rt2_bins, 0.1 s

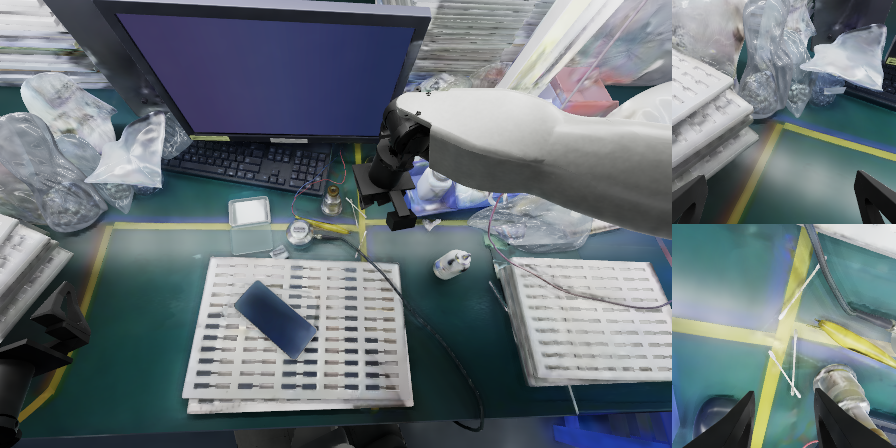R 471 -283 92, -5 11 -99, 13 99 10, 37. L 444 251 195, 93 0 -37, 0 -100 -1, 89. Base. Camera 264 -91 597, 34 -19 -92, -36 -93 6

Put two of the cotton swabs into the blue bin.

0 127 131 124 126 128 140 157 128 128 128 128 128 128 2 128 128 128
